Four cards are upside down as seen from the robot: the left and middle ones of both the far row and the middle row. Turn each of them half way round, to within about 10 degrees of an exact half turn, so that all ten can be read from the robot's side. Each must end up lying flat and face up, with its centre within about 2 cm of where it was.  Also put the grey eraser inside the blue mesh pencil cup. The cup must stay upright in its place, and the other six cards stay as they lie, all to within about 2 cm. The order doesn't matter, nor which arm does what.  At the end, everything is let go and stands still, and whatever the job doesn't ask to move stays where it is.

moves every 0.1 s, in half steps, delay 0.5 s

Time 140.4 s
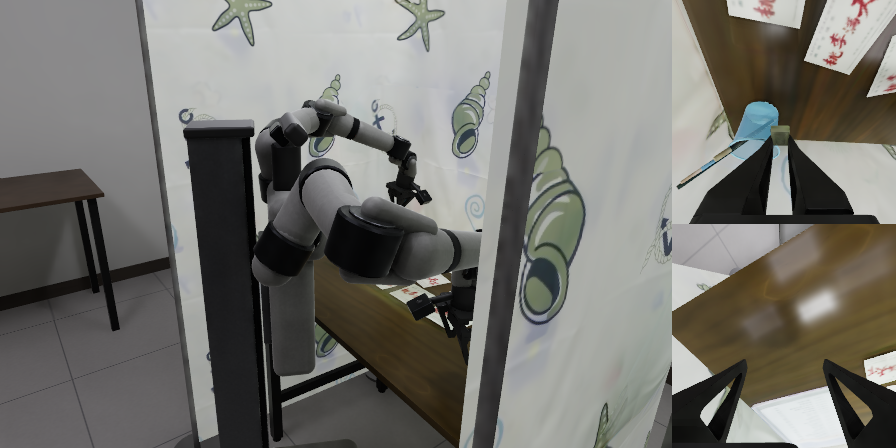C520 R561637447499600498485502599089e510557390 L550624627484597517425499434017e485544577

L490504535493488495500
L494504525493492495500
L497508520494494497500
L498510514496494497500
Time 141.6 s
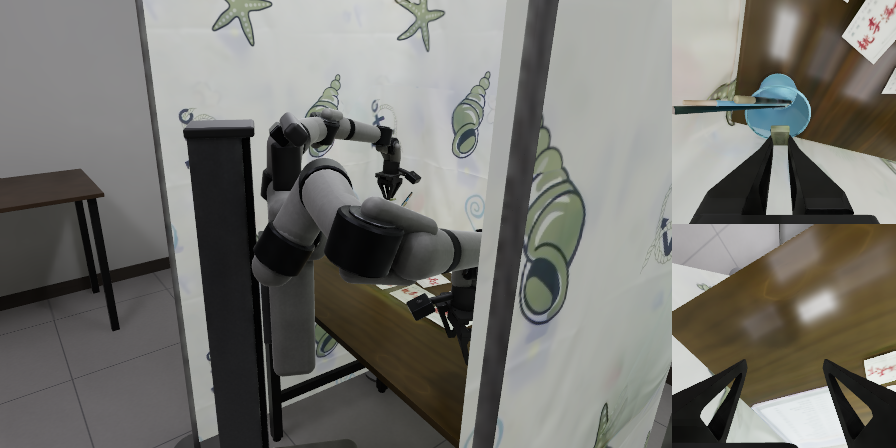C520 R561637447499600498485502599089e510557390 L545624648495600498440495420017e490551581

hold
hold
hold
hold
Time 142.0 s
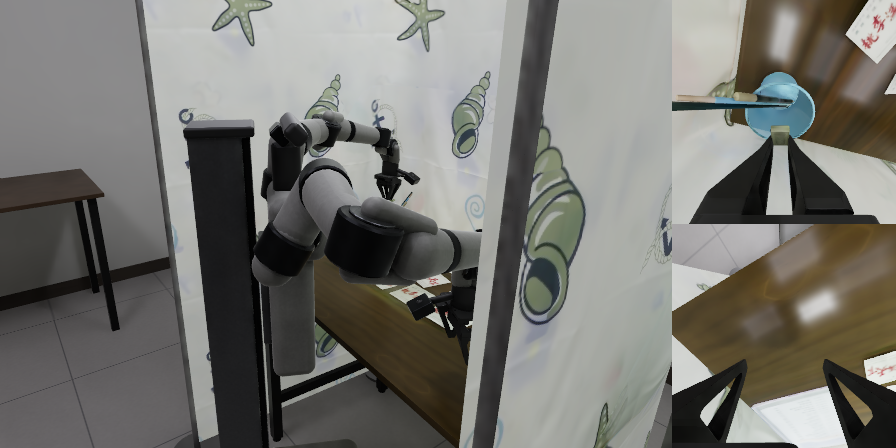C520 R561637447499600498485502599089e510557390 L544625649495600497441495420017e491552581

L503508494507494497500
L506516489513488494500
L503530492511492496500
L500528502505496497500
L490524508
L491526505
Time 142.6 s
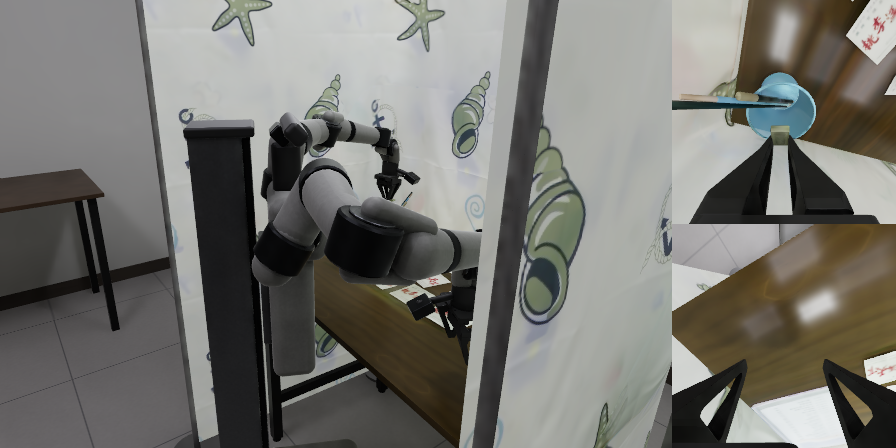C520 R561637447499600498485502599089e510557390 L545626649496600497442495419017e491552581

L495520505
L495518505
L495518503
L495516505
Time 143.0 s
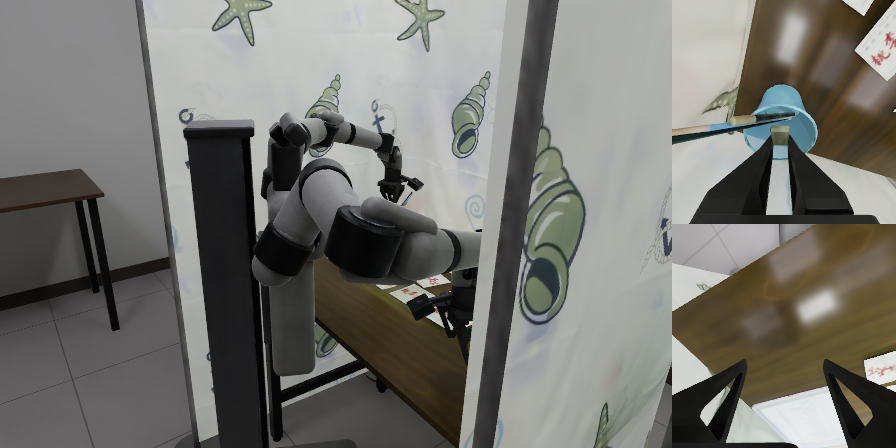C520 R561637447499600498485502599089e510557390 L547631646499600501444500417017e489552582

L495510505
L495510505
L497510506
L497508506
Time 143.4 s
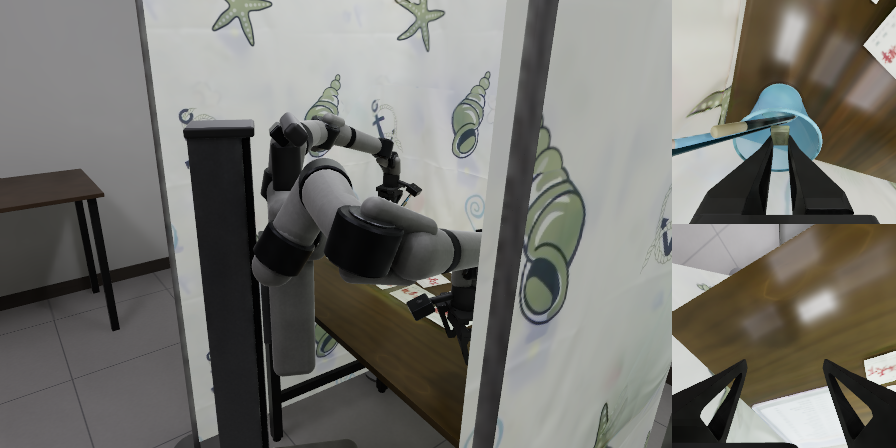C520 R561637447499600498485502599089e510557390 L546635646498600501445500417017e490554582

L497502506
L501498504
L501498504
L501496504
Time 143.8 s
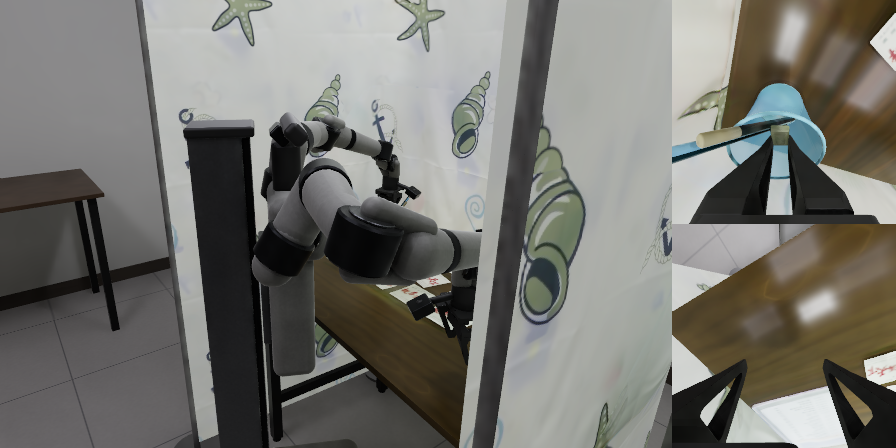C520 R561637447499600498485502599089e510557390 L545637647498600501445500416017e490555583

L501498504
hold
hold
L498498500502500500514
L498498500502502500511
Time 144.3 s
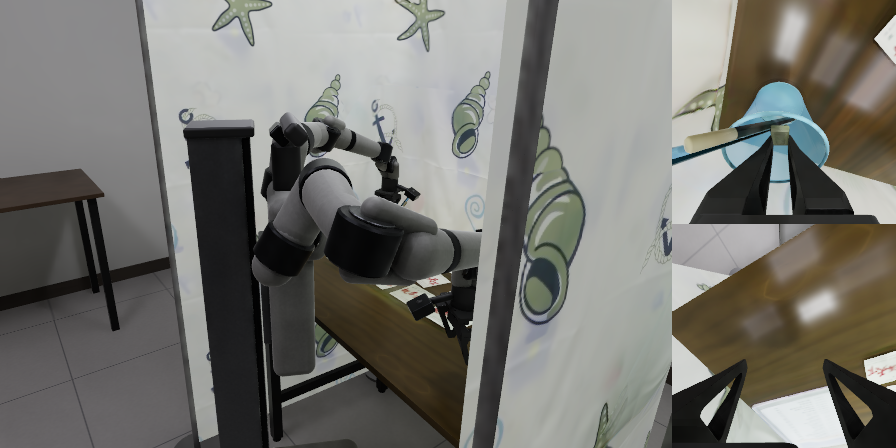C520 R561637447499600498485502599089e510557390 L545638647498600501445500416017e490555583

L498498500500502502508
hold
L498486500
L498472500
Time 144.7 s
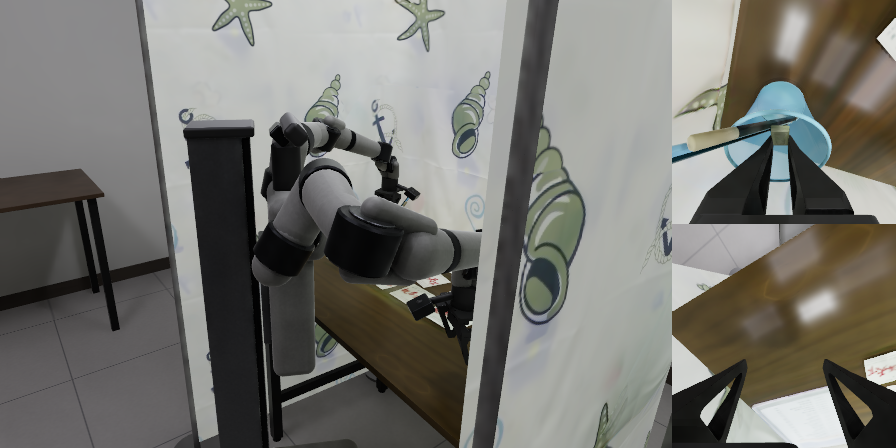C520 R561637447499600498485502599089e510557390 L545638648498600502446501416018e490555583

L500444500
L500420502
L497412495
L488414490
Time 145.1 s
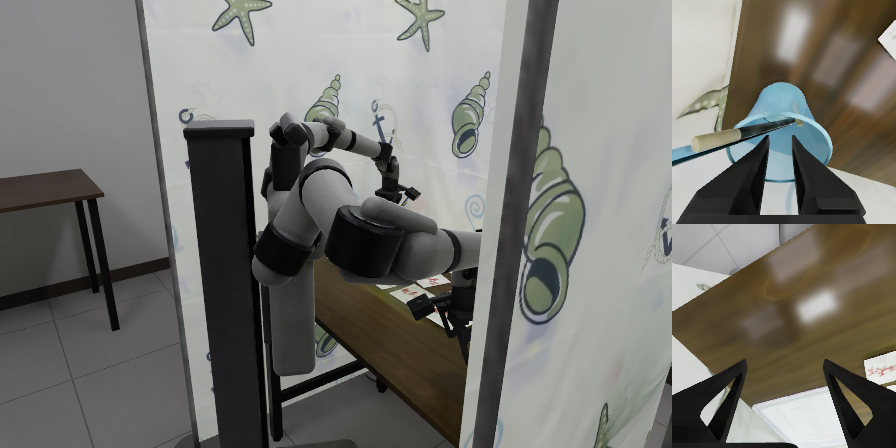C520 R561637447499600498485502599089e510557390 L545638648499600502445501416027e490555583

L476424476
L470430462
L468450460
L473468467
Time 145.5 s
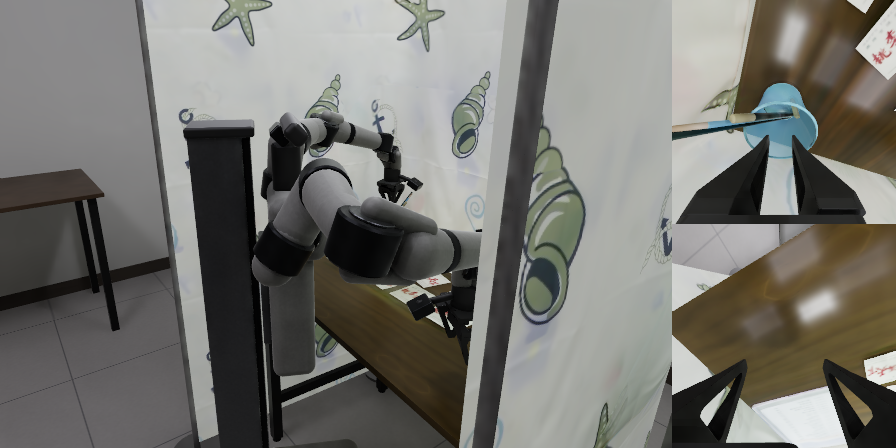C520 R561637447499600498485502599089e510557390 L547628646499600501444501417027e488551581

L474482473
L479488478
L485490483
L488490486
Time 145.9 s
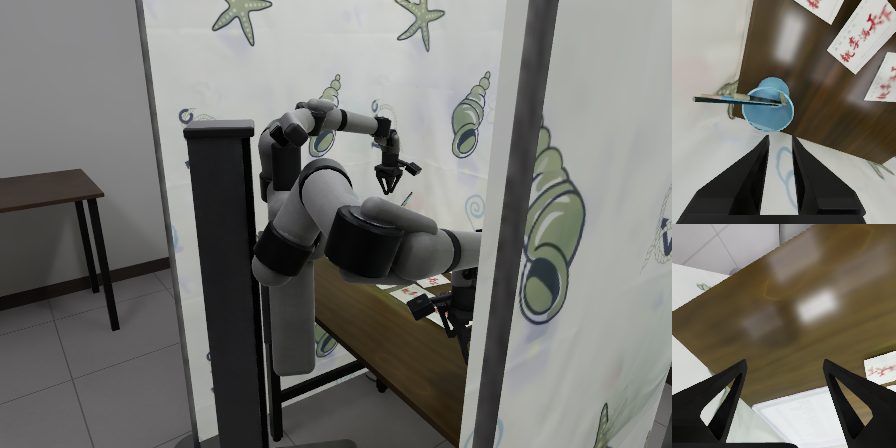C520 R561637447499600498485502599089e510557390 L543614641499600502444501417027e480544579

L486494485
L486496485
L488496488
L488496488
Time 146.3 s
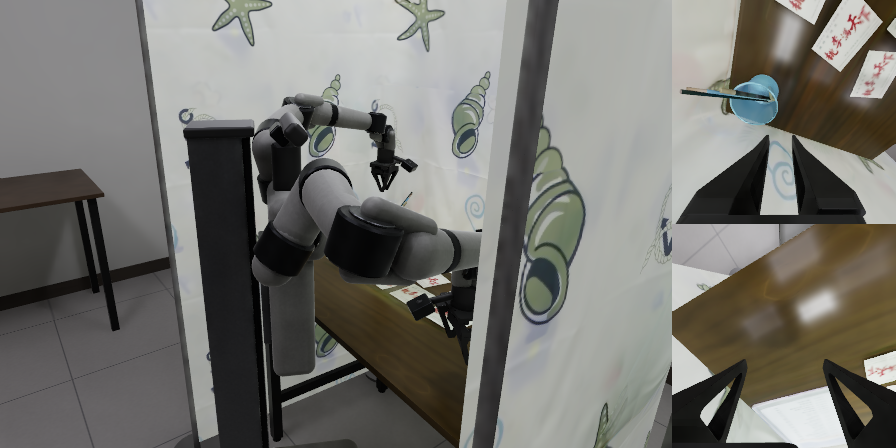C520 R561637447499600498485502599089e510557390 L539611636498600503444501417027e472540578

L490496490
L493498495
L496498497
L496500497
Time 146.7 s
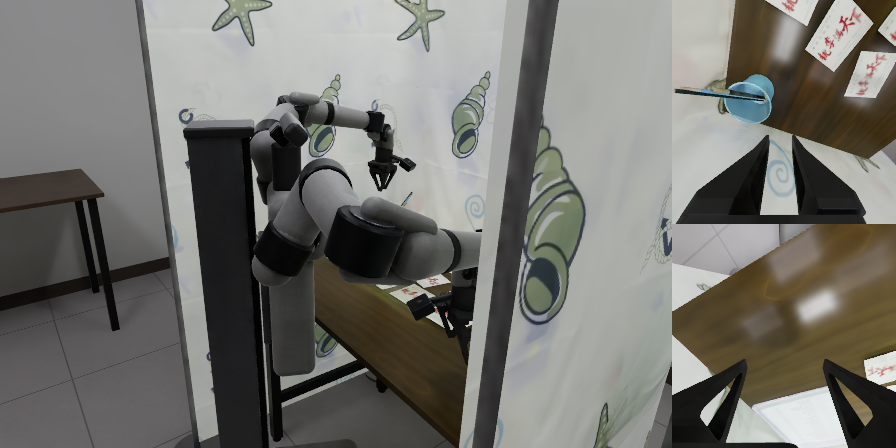C520 R561637447499600498485502599089e510557390 L538610633498600503444501417027e469539577

L496500497
L496500497
hold
hold
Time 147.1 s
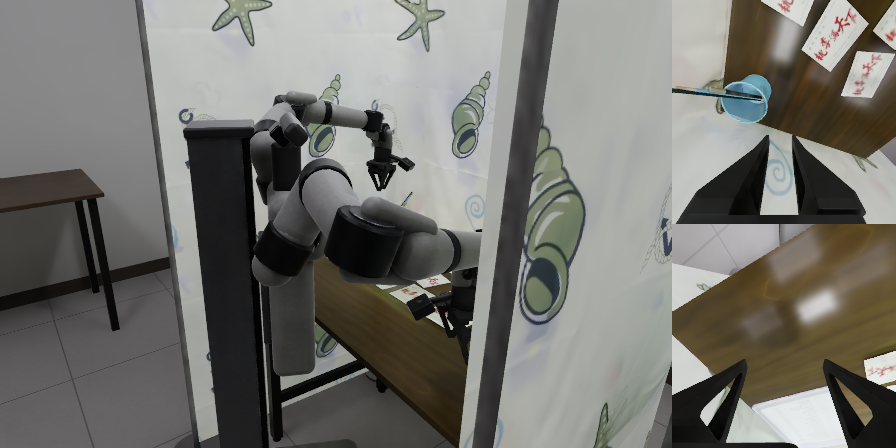C520 R561637447499600498485502599089e510557390 L537609631499600503444501417027e467539577

hold
hold
hold
hold
hold
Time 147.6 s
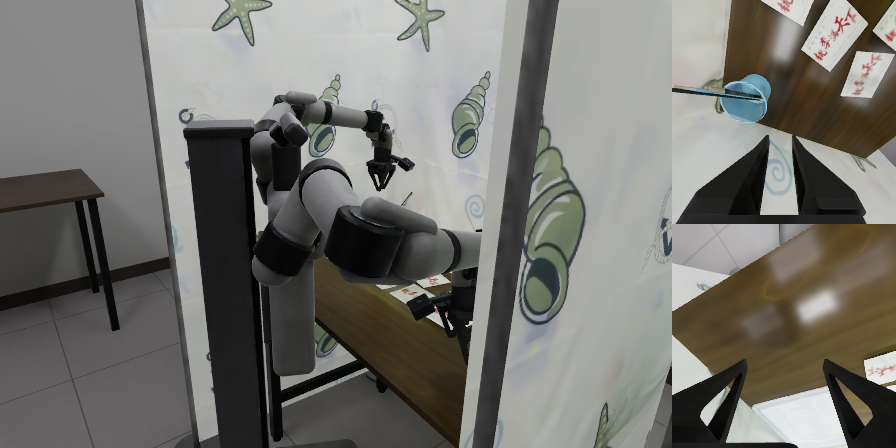C520 R561637447499600498485502599089e510557390 L537609631498600503444501417027e467539577

hold
hold
hold
hold
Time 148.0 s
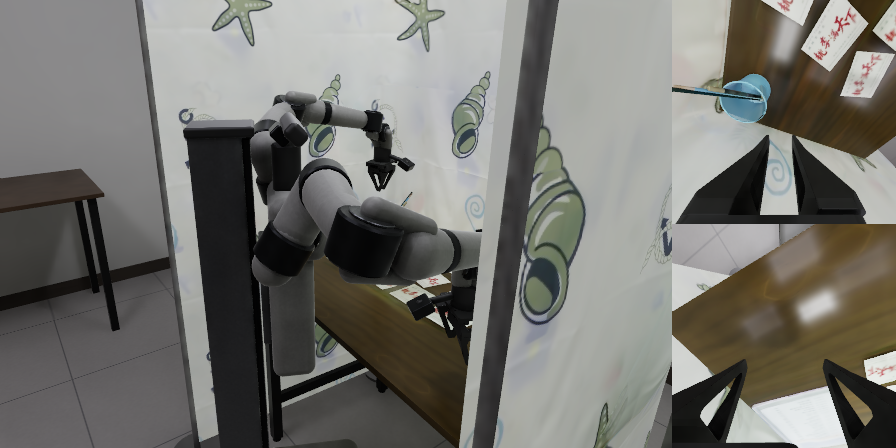C520 R561637447499600498485502599089e510557390 L536609631498600503444501417027e467539577

hold
hold
hold
hold
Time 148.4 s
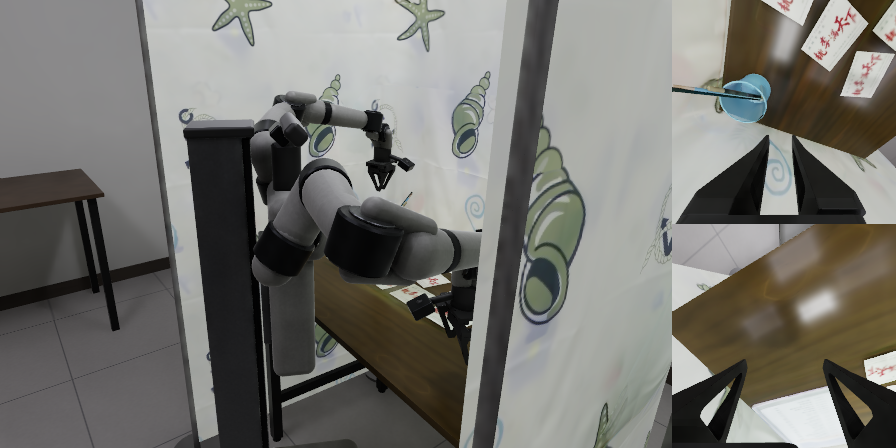C520 R561637447499600498485502599089e510557390 L536609631498600503444501417027e467539577

done
